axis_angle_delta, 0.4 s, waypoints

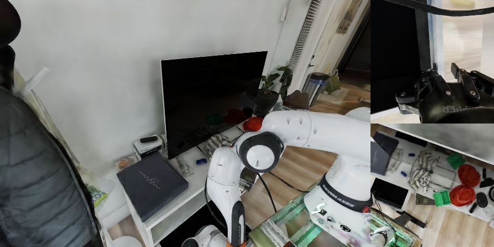R 48 441 277, -27 -21 -94, -95 -10 30, 40. Camera -28 632 1222, 75 -41 -52, -47 -88 2

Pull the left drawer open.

position: -1.1 -0.7 0.9; rotation: -0.59 0.52 0.63 1.0; gripper: 4.0
